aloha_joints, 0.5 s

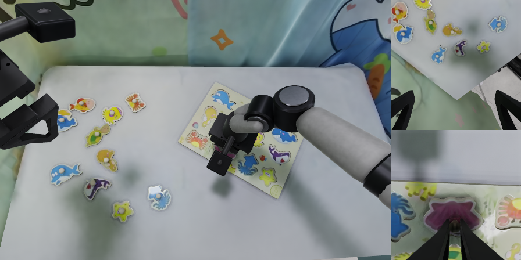R joints -50 40 -64 -77 -31 -33 -65, 431 -170 26, -12 7 -99, 50 87 0, 11. L joints -101 42 -80 -92 82 81 -23, 398 148 316, -2 -3 -100, -69 -72 3, 89. Camera 251 -48 607, 37 -7 -93, -5 -100 6
[-1.757, 0.725, -1.396, -1.605, 1.425, 1.415, -0.401, 0.99, -0.881, 0.706, -1.126, -1.337, -0.538, -0.571, -1.131, 0.12]

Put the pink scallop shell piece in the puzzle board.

[-1.757, 0.725, -1.396, -1.605, 1.425, 1.415, -0.401, 0.99, -0.877, 0.691, -1.110, -1.306, -0.544, -0.594, -1.130, 0.00]
